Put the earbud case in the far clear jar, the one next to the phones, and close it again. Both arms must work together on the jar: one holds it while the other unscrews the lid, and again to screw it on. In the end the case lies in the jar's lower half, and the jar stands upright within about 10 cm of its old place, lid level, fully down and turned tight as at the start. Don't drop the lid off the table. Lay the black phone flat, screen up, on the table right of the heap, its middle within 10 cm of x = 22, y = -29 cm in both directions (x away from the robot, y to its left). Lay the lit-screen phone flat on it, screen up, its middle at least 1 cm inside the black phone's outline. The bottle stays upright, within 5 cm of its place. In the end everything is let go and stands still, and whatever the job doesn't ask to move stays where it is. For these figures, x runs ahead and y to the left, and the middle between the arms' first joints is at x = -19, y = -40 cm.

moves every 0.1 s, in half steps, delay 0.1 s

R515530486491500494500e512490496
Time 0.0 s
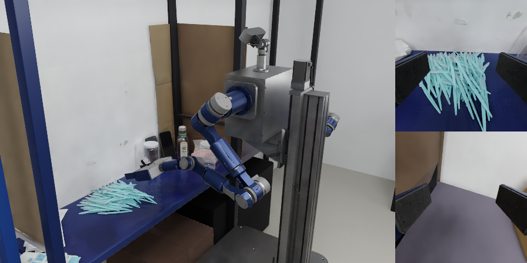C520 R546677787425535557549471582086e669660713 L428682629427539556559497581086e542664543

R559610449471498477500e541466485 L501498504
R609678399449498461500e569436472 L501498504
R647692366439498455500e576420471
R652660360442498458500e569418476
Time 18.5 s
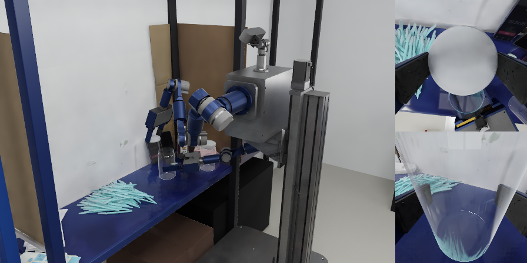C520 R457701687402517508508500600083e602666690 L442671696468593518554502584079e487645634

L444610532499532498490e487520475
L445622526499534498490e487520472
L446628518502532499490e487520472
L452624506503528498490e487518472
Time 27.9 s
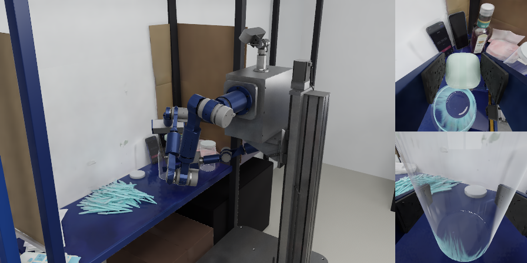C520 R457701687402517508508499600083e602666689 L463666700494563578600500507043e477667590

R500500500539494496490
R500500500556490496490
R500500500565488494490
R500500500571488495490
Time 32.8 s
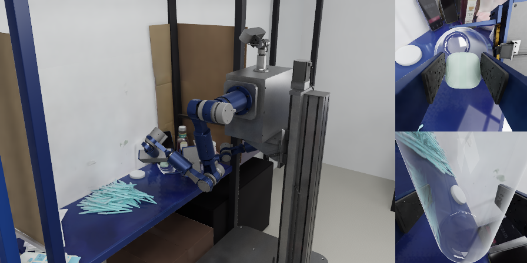C520 R457701687402517508491420560083e602664685 L459689671514558580599492489043e510674592

L501516522500486510490
L501516519499488508490
L504516519501492504490
L507516520
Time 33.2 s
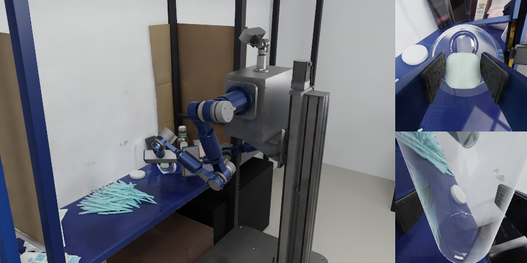C520 R457701687402517508491420560083e602664685 L459692675503559580600498498043e520674594

L507518520
L505518521500498503490
L502510513
L501510512
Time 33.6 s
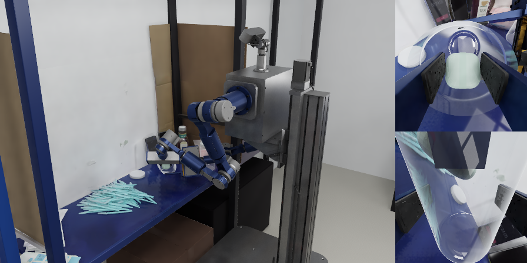C520 R457701687402517508491420560083e602664685 L460695680500559581600500500043e524673595

L501514519
L500512520
L500512517
L499510516
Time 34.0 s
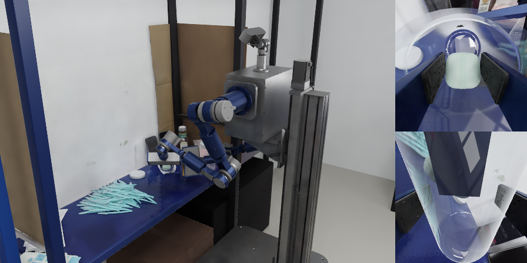C520 R457701687402517508491420559083e602664685 L461698683500559581600500500043e525672596

L499506508500500500514
L500502503500500500505
L500500500
hold
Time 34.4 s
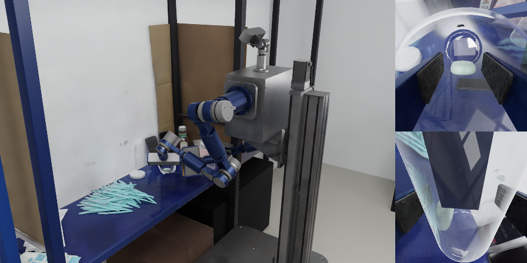C520 R457701687402517508491420560083e602664685 L460699685500559581600500500048e525672597

hold
hold
L500492487
L501484477
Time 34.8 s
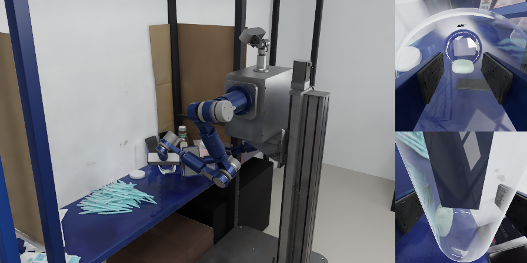C520 R457701687402517508491420560083e602664685 L460699684500559581600501500047e525672597

L501474464500500500492
L500466453500500500492
L501458437
L500452430
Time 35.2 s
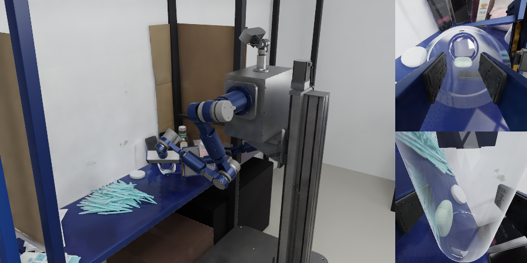C520 R457701687402517508491420560083e602664685 L460692676499558581600501500040e524673594

L493456458499498498540
L489464486497498500540
L476456508494496499523
L463446520493492498506
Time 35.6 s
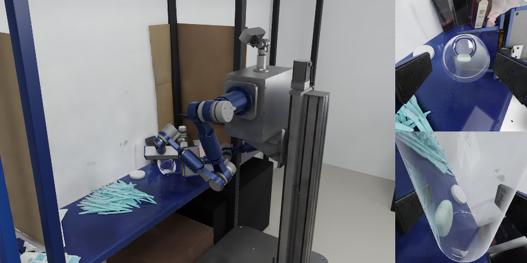C520 R457701687402517508491420560083e602664685 L459683669499560580600499502081e518673594

L447438536489490498500
L439434548486486498500
L432432556484484499500
L432436560483484497500
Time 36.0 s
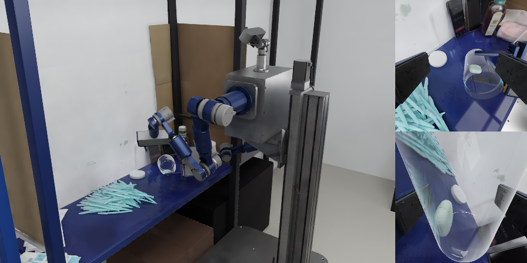C520 R457701687402517508491420560083e602664685 L447670677493567574599497511085e503668607

L461464534492492499500
L489486508
hold
hold
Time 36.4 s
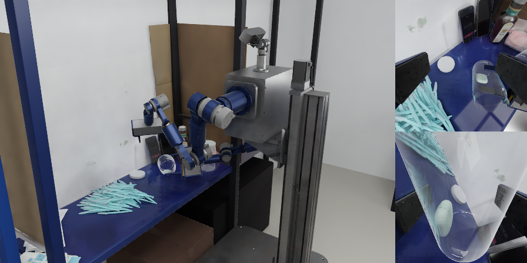C520 R457701687402517508491420560083e602664685 L441664683490571570599497517085e493662616

hold
R500500500490502503490
R500500500480504503490
R500500500454508505490
R500500500432512506490
R500502500422514506490
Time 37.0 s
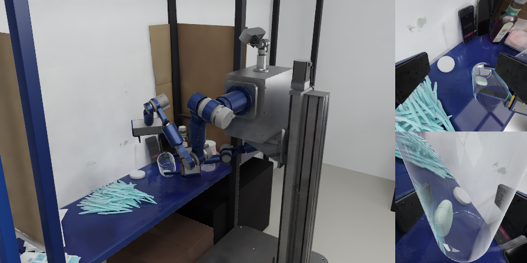C520 R457701687402516508495433574083e602664685 L441664683490571570599497517085e493662616

R500500500416514507490
R500506500444510504490
R500510500473504500490
R500510500481502501490
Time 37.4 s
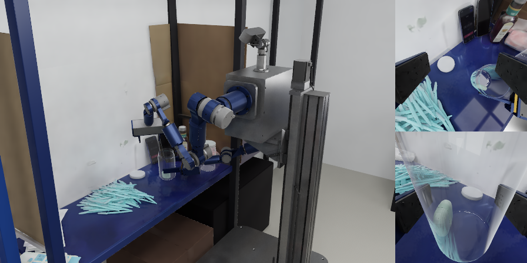C520 R457702687402517508505483598083e602666688 L441664683490571570599497517085e493662616

R498506501485502504490
R500508500488502501490
R500508500493502500490
R500508500493502500490
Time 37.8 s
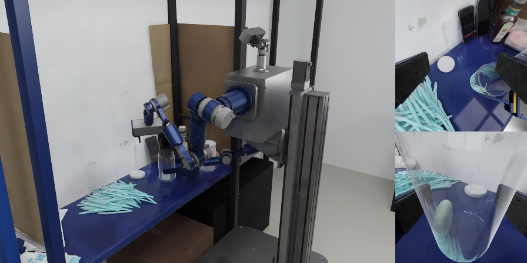C520 R457703687402516508506493600083e601666689 L441664683490571570599497517085e493662616

R500508500493502500490
R498508501493500500490
R498506501493500500490
R500506500
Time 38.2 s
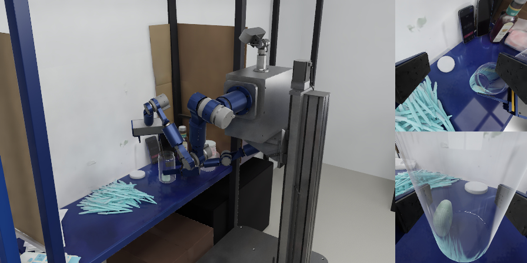C520 R457705687402516508507498600083e601666690 L441664683490571570599497517085e493662616

R500508500
R500508500497502500490
R500508500
R500504500
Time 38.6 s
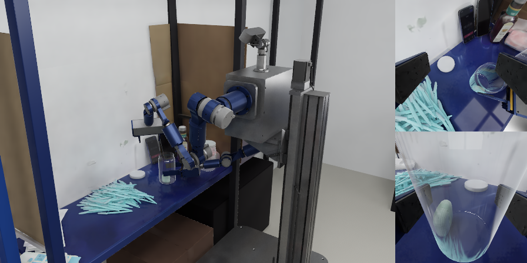C520 R457707687402517508508500600083e600666690 L441664683490571570599497517085e493662616

hold
hold
hold
L498504504499498498500e498498501
L492514516495496496500e495496504
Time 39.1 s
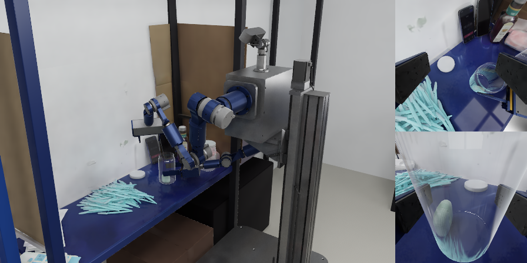C520 R457707687402516508508500600083e600666690 L441664683490571570599497517085e493662617

L485528526492492493500e489494506
L477542537488490491500e485492504
L472556543484486489500e479490505
L469564543483484490500e479488508
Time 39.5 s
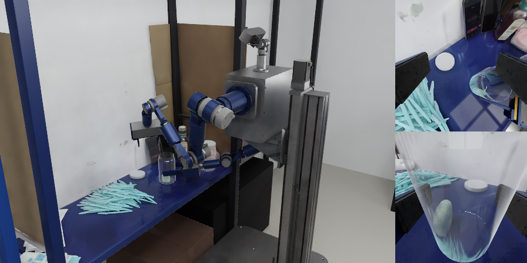C520 R457707687402516508508500600083e600666690 L437672689491577563597492523085e491661617

L468576541480482493500e479488508
L467582537480480493500e476486508
L467586529479482495500e476484508
L465584521479482498500e476484508
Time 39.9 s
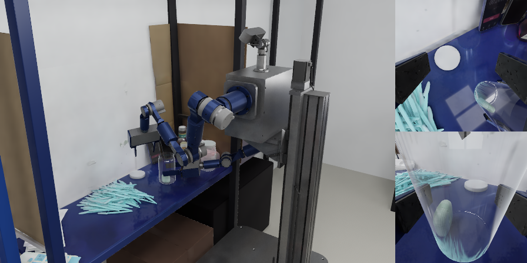C520 R457707687402516508508500600083e600666690 L431689697488586549592491538085e487658619

L470580513480484500500e479486508
L474568505484486502500e482488506
L476558501487488502500e485490504
L480542497490492503500e488492504
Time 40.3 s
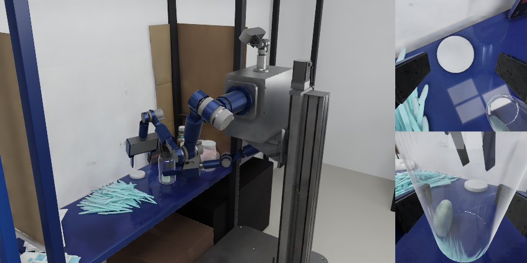C520 R457707687402516508508500600083e600666690 L425705699483592535587497549085e483656620

L488524497494496502500e494494502
L496508501e498498501
hold
hold
